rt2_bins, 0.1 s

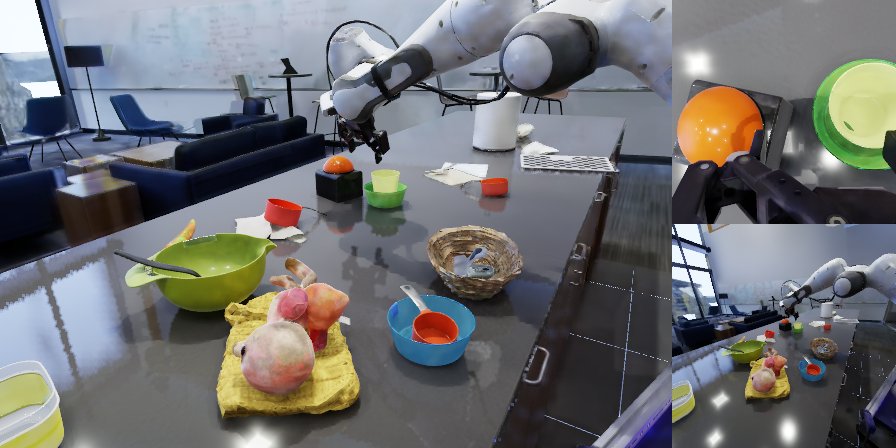R 845 -64 135, 30 -40 -87, -95 -23 -22, 82. Camera -28 686 399, 75 -55 -37, -60 -80 -4

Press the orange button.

0 133 129 130 140 125 121 131
